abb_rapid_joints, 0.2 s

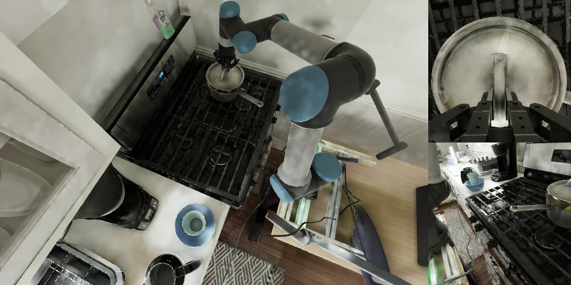R joints -223 -71 89 -109 -90 53, 539 -328 209, 0 -1 -100, -99 12 0, 11. Camera 297 397 967, 16 -39 -90, -92 -39 0
MoveAbsJ [-223.5,-70.6,88.8,-108.7,-90.3,53.4], vmax, fine, tool0;
g_MoveTo 11.1;

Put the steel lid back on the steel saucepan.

MoveAbsJ [-223.4,-70.1,90.0,-109.9,-90.3,53.5], vmax, fine, tool0;
g_MoveTo 0.0;
